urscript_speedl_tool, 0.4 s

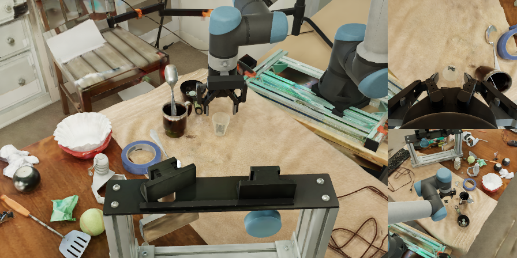R 77 819 998, 1 100 -1, -100 1 -7, 68. Camera 910, 0 67 75, 100 0 0

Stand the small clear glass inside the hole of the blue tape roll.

speedl(in_tool([0.001, -0.001, 0.002, 0.00, 0.00, 0.00]), a=5)
rq_move(50)
